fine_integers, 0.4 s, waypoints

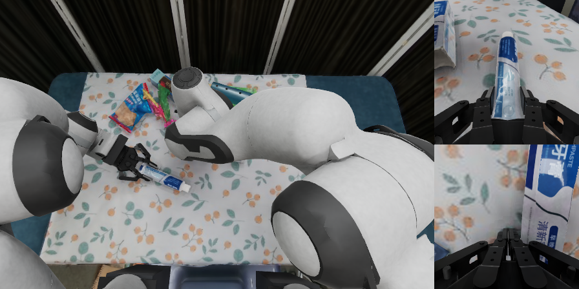R 518 77 42, 0 -1 -100, -100 -2 0, 1. L 383 230 24, -27 -75 -61, -94 34 0, 33. Camera 174 -3 843, 36 1 -93, 5 -100 1
51795,7747,4221,22384,-21929,56,115,38266,22982,2363,13278,-18890,6516,3349

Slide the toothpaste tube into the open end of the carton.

50197,7912,4243,23443,-20886,-48,5,38168,22967,2266,13245,-19064,6445,10
